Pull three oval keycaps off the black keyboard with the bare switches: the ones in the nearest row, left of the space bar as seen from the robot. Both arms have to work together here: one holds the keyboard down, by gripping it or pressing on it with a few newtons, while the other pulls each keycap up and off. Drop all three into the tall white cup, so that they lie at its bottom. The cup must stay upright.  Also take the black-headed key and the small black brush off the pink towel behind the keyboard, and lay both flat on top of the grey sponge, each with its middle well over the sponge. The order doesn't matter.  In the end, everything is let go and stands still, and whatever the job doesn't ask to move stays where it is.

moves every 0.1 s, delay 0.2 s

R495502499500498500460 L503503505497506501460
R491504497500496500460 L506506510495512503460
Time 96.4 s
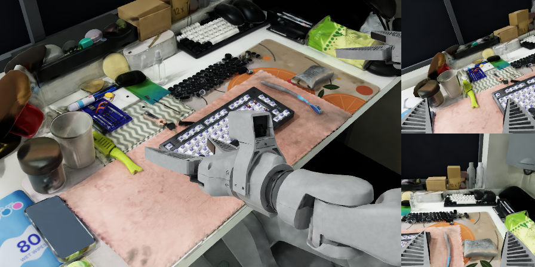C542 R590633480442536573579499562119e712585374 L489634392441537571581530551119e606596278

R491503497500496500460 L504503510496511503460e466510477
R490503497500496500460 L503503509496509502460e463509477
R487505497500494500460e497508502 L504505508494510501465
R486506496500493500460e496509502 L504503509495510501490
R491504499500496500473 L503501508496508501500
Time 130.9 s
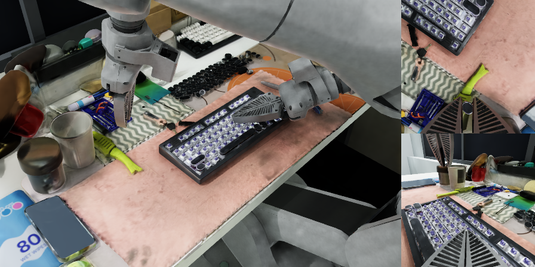C542 R520671456406532488487499599000e674624427 L459650431484598514480510402016e486521349

R502504501 L486501500500502501500
R502504501 L487501500500502501500
R502504500 L487501499500502502500
R502504500 L489501499
R502504501 L489502499500501501500
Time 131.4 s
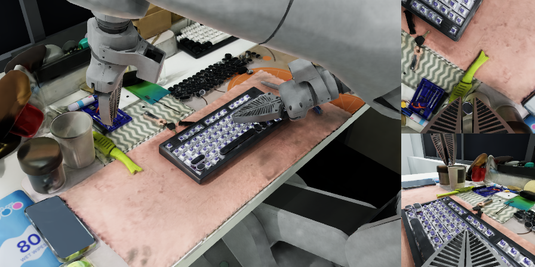C542 R520671456406532488487499599000e674624427 L452649433482597516478512403016e485522349

R502504501 L487502500500502501500
R502504500 L487502499
R502504500 L489502499500502501500
R502504501 L490502500e497505498
R502504501 L491502499500501501500
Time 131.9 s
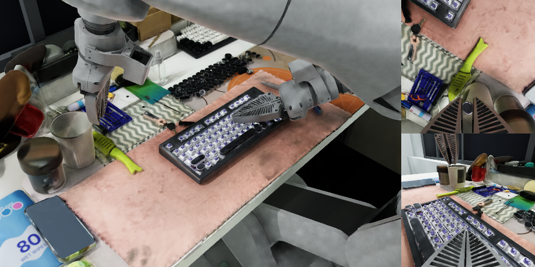C542 R520671456406532488487499599000e674624427 L445649433480596517476512404016e485523350

R502504501 L491502498
R502504500 L493501499500501501500
R502504500 L494501500
R502504501 L495501500
R502504501 L496501499
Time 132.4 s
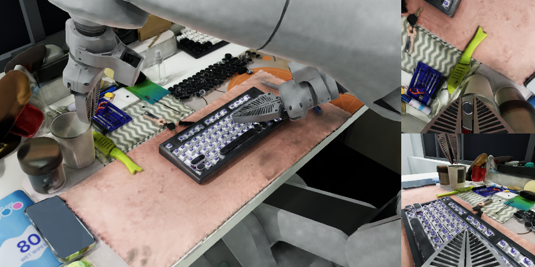C542 R520671456406532488487499599000e674624427 L440649434478596519474513404016e484524350

R502504501 L497501500500502500500
R502504501 L497500501
R502504500 L497500500
R502504500 L497500500500501501500
R502504501 L497501500
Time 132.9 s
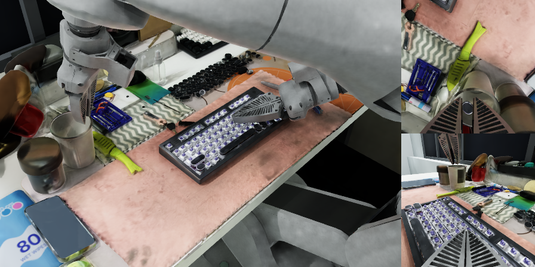C542 R520671456406532488487499599000e674624427 L438650434478596519473513405016e484525350

R502504501 L496501500
R502504500 L495501499
R502504500 L496501500500501501500
R502504501 L497500500
R502504501 L497501499
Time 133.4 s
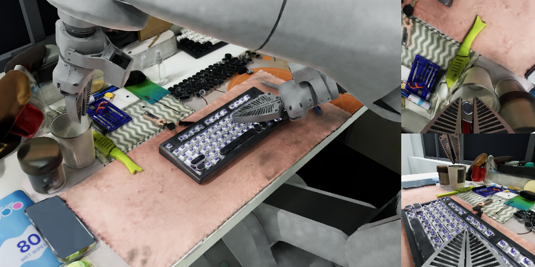C542 R520671456406532488487499599000e674624427 L435650435477595520472513405016e484526351

R502504500 L496501499
R502504500 L497501499500501500500
R502504501
R502504501
R502504500
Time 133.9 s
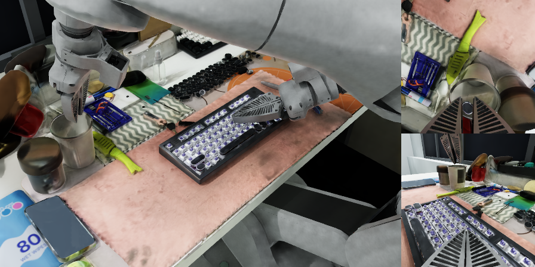C542 R520671456406532488487499599000e674624427 L433650435477595521471514405016e484526351

R502504501
R502504501
R502504500
R502504500
R502504501
R502504501
R502504500
R502504500
R502504501
R502504501
R502504501 L500500500500500500514
R502504500 L500500500500500500514
R502504500 L500500500500500500510
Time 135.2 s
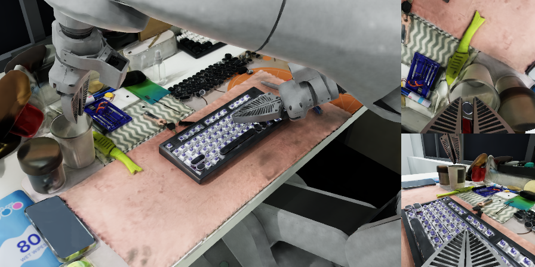C542 R520671456406532488487499599000e674624427 L434650435477595521471514405018e484526351

R502504501
R502504501
R502504500
R502504501
R502504501 L505500499499502500500
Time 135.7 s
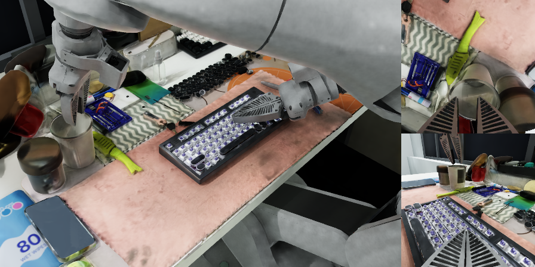C542 R520671456406532488487499599000e674624427 L434650435477595521471514405029e484526351

R502504500 L511500497498503499500
R502504501 L515500497498503499500
R502504501 L514499497499503499500
R502504500 L514499497499503499500
R502504500 L513500495499503499500
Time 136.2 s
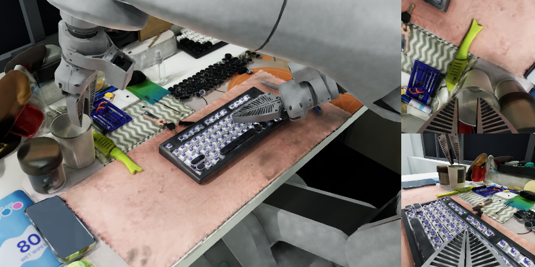C542 R520671456406532488487499599000e674624427 L438650434479596520467512406029e484525350

R502504501 L514500495498503499500
R502504501 L514500495498503499500
R502504500 L516500496498503499500
R502504500 L516501495498503499500
R502504501 L515500495499503499500
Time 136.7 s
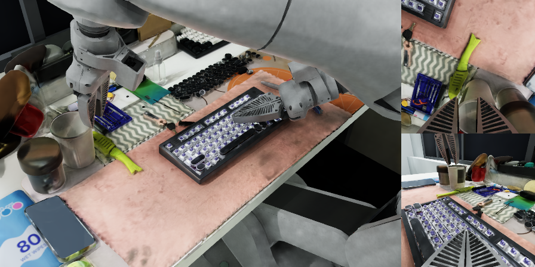C542 R520671456406532488487499599000e674624427 L445650432481596518462510408029e484524348

R502504501 L515501495499503498500e498501494
R502504500 L514501495498503499500
R502504500 L515502496498503499500
R502504501 L515502497498503499500
R502504501 L515501497499503499500
